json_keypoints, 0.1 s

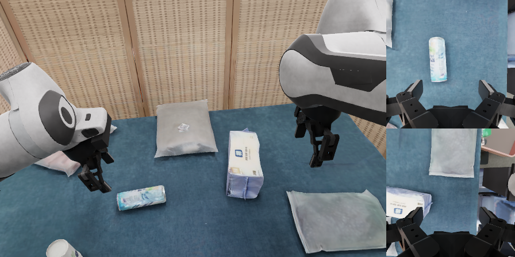R 330 -241 315, 0 -1 -100, -100 -1 0, 85. L 382 230 216, 5 -28 -96, -100 -6 -4, 85. Camera -90 30 771, 75 -3 -66, -7 -100 -3
{"right": {"points": [330.5, -240.1, 435.3, 382.9, -240.2, 315.3, 278.0, -241.1, 315.4]}, "left": {"points": [376.1, 264.0, 330.9, 330.1, 227.4, 213.8, 434.8, 233.6, 217.8]}}

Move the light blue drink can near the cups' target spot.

{"left": {"points": [414.7, 270.6, 245.6, 367.9, 214.6, 136.8, 472.4, 225.0, 137.2]}}
